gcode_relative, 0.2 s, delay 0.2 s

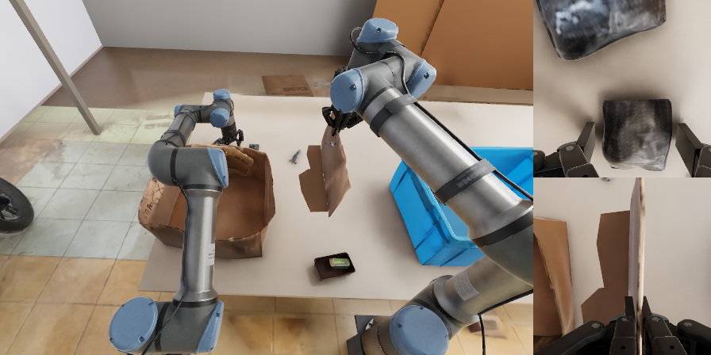R 516 -176 408, 9 7 -99, -3 -100 -7, 6. L 827 214 8, -12 -11 -99, 67 -74 0, 68. Camera -122 42 917, 65 0 -76, 3 -100 3

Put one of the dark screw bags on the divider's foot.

T1 G91 G1 X0.0 Y0.0 Z0.0 A0.0 B0.0 C0.0 S0.2
T2 G91 G1 X-0.4 Y0.0 Z-1.5 A0.0 B-0.1 C0.0 S51.6
